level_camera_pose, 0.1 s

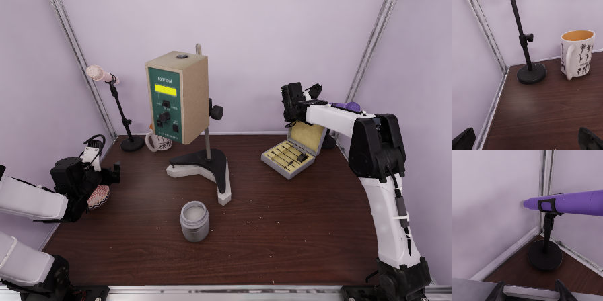R 343 420 758, 65 34 68, 72 2 -70, 44. L -427 499 545, -11 22 97, 98 21 6, 94. Camera 641, 0 63 77, 100 0 0
R586605440565534568572502430044 L393625386489522597598521506094

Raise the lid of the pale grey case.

R587606443558540571576505435043
